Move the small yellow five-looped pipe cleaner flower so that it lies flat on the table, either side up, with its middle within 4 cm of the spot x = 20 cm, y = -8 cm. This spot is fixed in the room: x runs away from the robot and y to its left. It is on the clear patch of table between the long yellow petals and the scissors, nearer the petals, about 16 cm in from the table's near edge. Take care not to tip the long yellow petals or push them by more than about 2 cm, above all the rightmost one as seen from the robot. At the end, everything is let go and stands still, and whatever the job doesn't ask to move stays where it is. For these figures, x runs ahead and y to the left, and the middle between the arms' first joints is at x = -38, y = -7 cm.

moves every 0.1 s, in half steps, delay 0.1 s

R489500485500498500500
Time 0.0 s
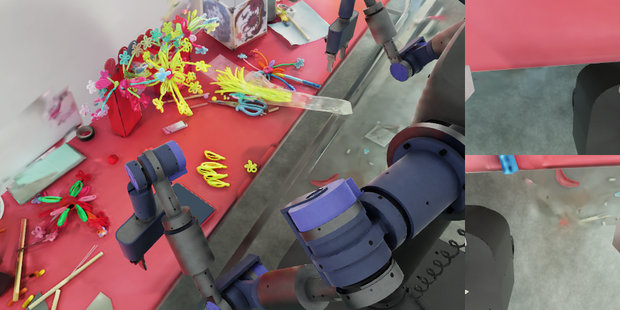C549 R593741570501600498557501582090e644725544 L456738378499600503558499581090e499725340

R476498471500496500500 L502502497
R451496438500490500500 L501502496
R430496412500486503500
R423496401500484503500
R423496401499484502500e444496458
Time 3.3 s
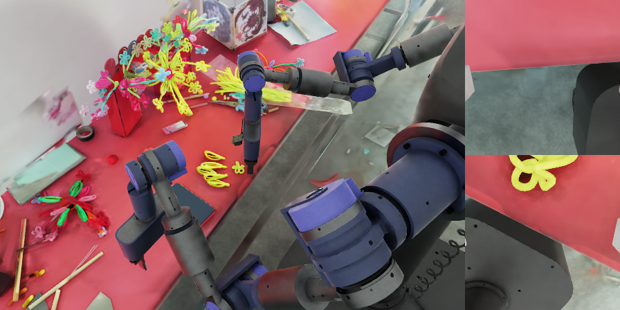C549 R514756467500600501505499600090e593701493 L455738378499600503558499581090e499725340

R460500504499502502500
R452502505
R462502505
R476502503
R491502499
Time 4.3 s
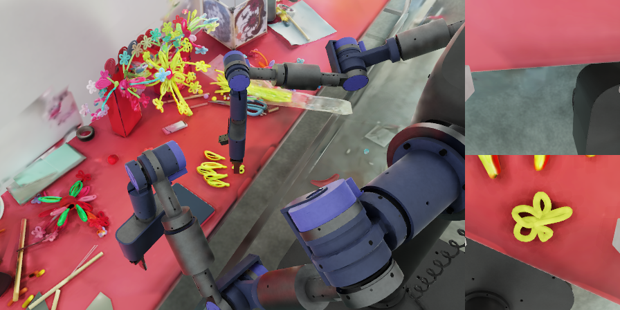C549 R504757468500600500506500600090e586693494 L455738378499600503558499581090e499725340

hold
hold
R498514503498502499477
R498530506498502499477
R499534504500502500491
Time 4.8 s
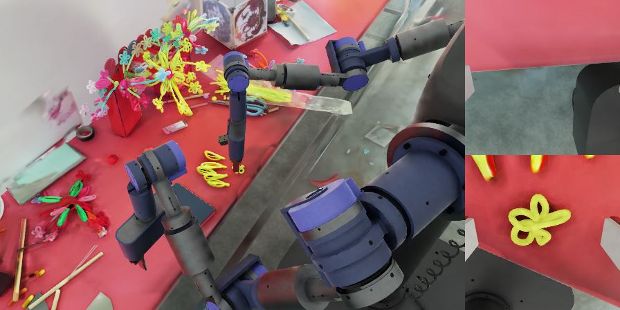C549 R504759469500600500506500600072e586693494 L455738378499600503558499581090e499725340

R499532502
R500520500
R500512500
R500506500
hold
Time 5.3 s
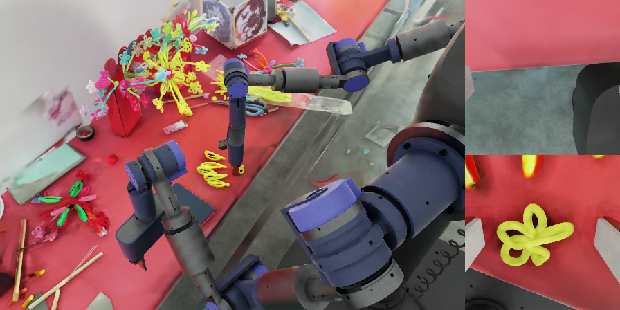C549 R504765469500600499507501600067e587694494 L455738378499600503558499581090e499725340

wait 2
R500502500
R500502500
R500504500
R500506500
R500506500
R500506500
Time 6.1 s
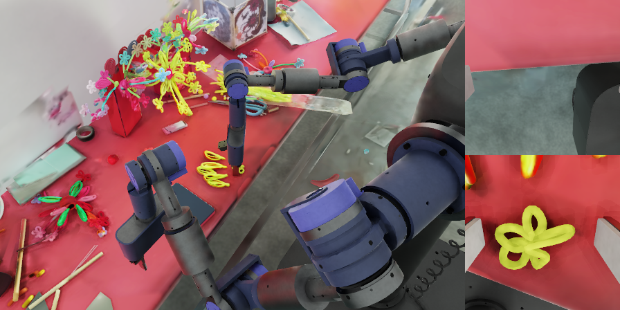C549 R504766469500600499507501600067e587694494 L455738378499600503558499581090e499725340

R500506500
R500500500
hold
hold
R503498500
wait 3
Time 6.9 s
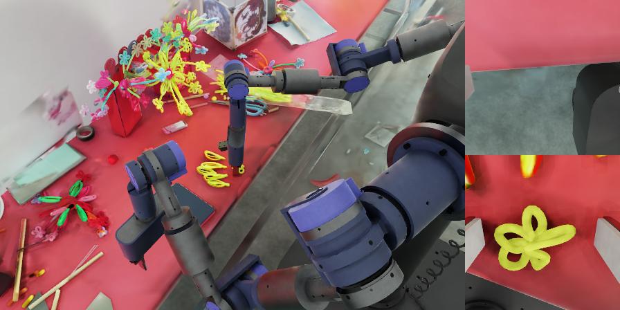C549 R504766469500600500507500600067e587695494 L455738378499600503558499581090e499725340

hold
R500500500500500500477
R499500502500500500477
R500500500500500500492
R500500500500500500495
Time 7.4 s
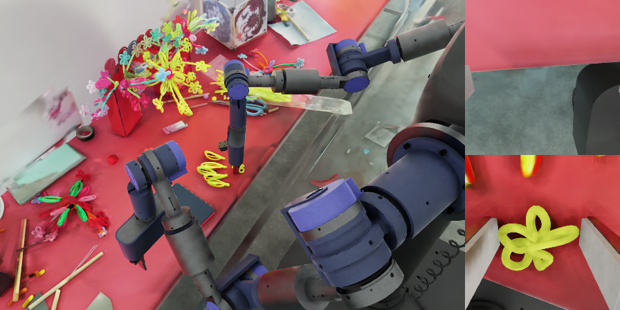C549 R504766469500600500507500600048e587695494 L455738378499600503558499581090e499725340

hold
hold
R500490500500500500506
R500480500
R498470503
R495464507
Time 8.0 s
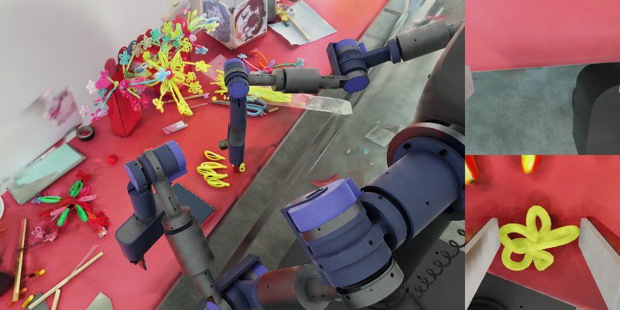C549 R504763469500600500507500600048e587694494 L455738378499600503558499581090e499725340

R495470514
R493478517
R495490511
R498496503
hold
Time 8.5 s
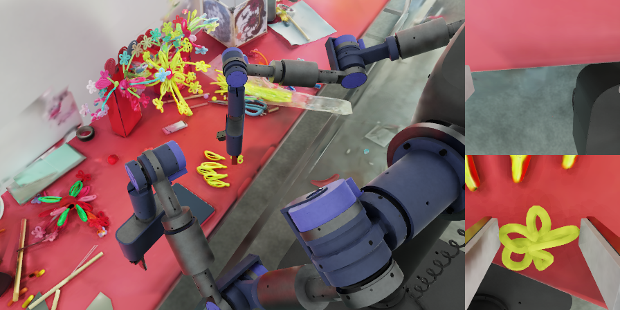C549 R503757472499600500507500600048e585692496 L455738378499600503558499581090e499725340

hold
R495498514
R490494527
R478490558
R467488582
R463498594
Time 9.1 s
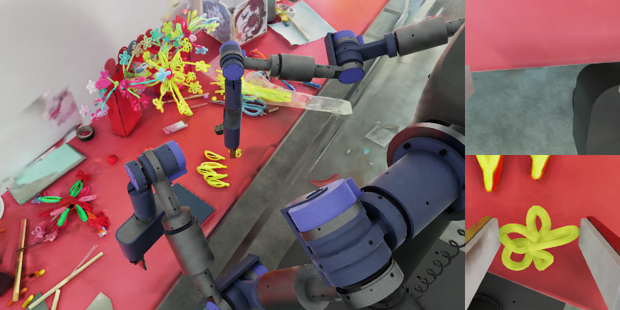C549 R500756480500600500507500600048e584690500 L455738378499600503558499581090e499725340

R463506591
R470522577
R475534560
R486534537
R493526517
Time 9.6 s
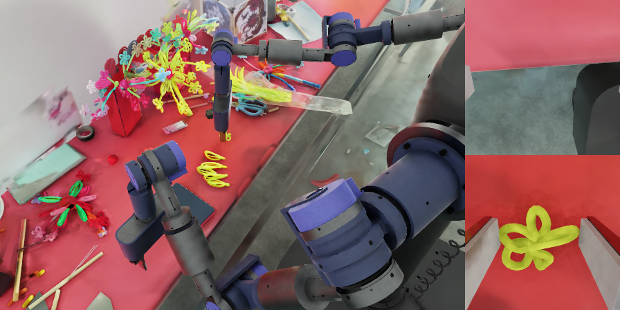C549 R493762501500600500507500600048e579683508 L455738378499600503558499581090e499725340

R497520505
R499514502
R500506500
hold
hold
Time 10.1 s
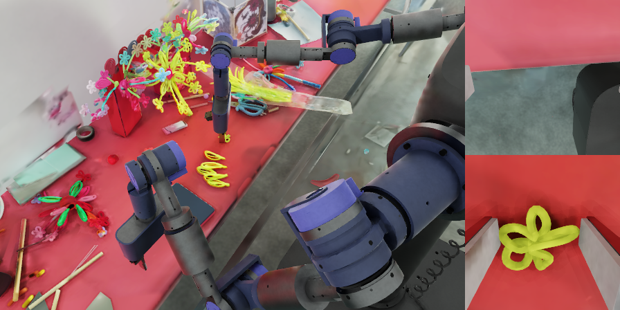C549 R492766502500600500508500600048e578681509 L455738378499600503558499581090e499725340

hold
R498500499500500500521
R498500499500500500521
R500500500500500500507
hold
hold
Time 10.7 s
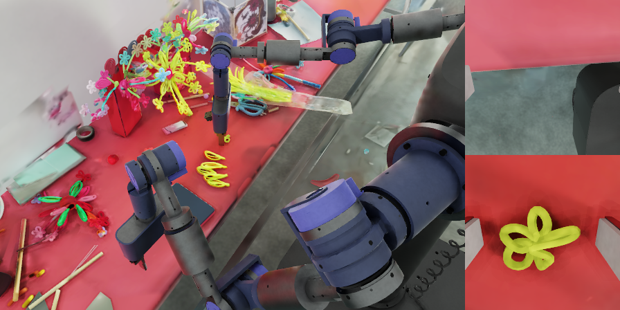C549 R492766502500600500508500600068e578681509 L455738378499600503558499581090e499725340

hold
R500484500
R500468500
R504446501
R509430501
R516436502
R522446501
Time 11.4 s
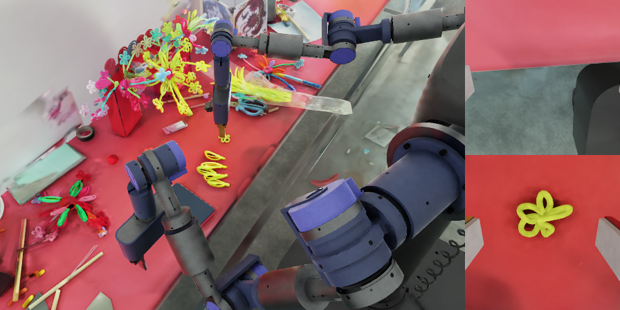C549 R493753501500600500507500600068e579682510 L455738378499600503558499581090e499725340

R519464501
R516474502
R509488501
Re501502491
Re500502490
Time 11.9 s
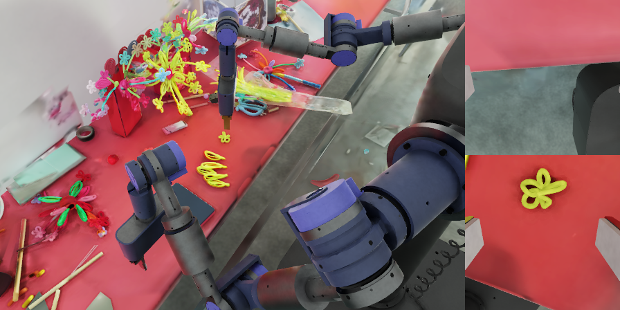C549 R496745501500600500507500600068e581685512 L455738378499600503558499581090e499725340

hold
hold
hold
hold
hold
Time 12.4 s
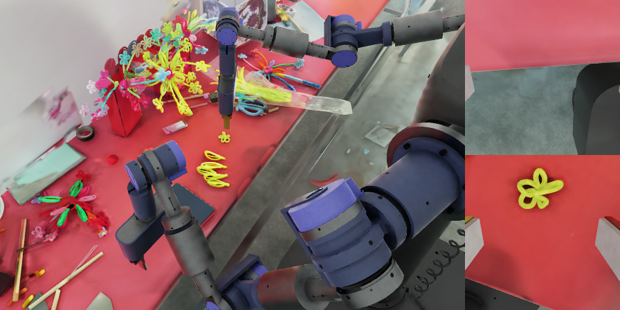C549 R496745502500600500508500600068e581685511 L455738378499600503558499581090e499725340

hold
hold
hold
hold
hold
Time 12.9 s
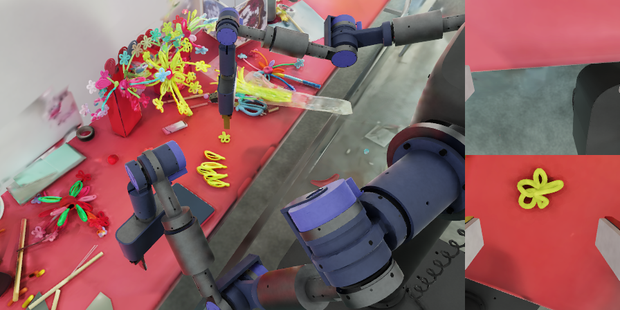C549 R496745502500600500508500600068e581685511 L455738378499600503558499581090e499725340

hold
hold
hold
hold
hold
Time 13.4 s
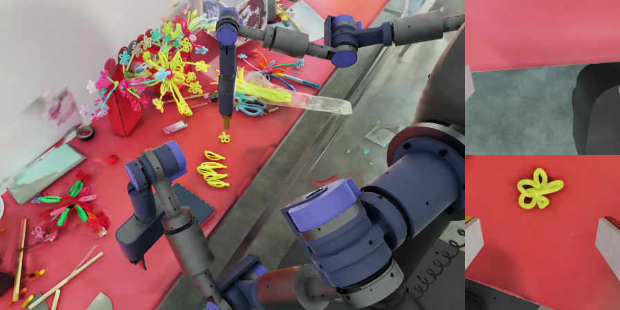C549 R496745502500600500508500600068e581685511 L455738378499600503558499581090e499725340

done
